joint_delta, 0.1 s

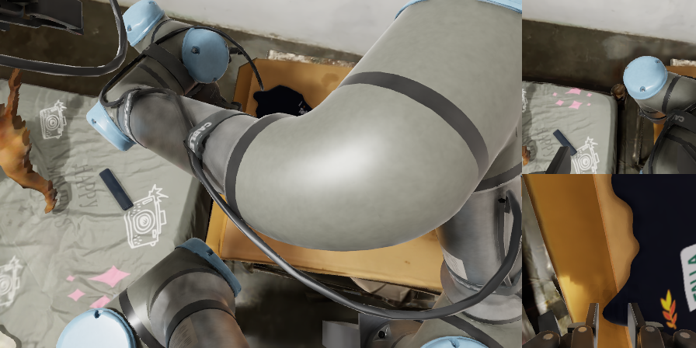R joints -35 -125 -89 -80 84 74, 451 120 21, -13 -41 -91, -27 -86 42, 28. L joints -46 -53 -110 -86 72 41, 373 292 424, 48 -1 -88, -2 -100 0, 88. Camera 77 0 762, 34 6 -94, 7 -100 -4

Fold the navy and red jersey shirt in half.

R500500500500500500498
